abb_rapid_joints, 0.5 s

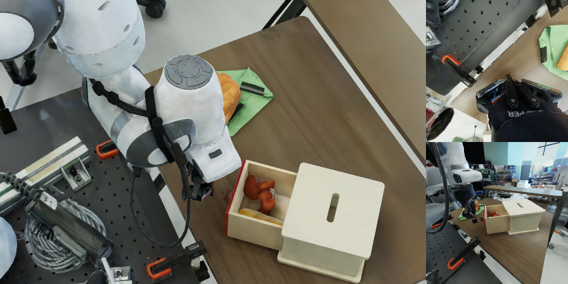R joints 2 16 -7 -154 -16 175 49, 415 -19 55, 7 -4 -100, 61 79 1, 0. Camera 179 -639 1265, 20 50 -85, 93 -36 1
MoveAbsJ [2.5,16.2,-7.0,-154.4,-15.7,174.9,49.3], vmax, fine, tool0;
g_MoveTo 0.0;

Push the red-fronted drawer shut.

MoveAbsJ [1.6,19.4,-8.8,-149.2,-16.7,175.2,48.1], vmax, fine, tool0;
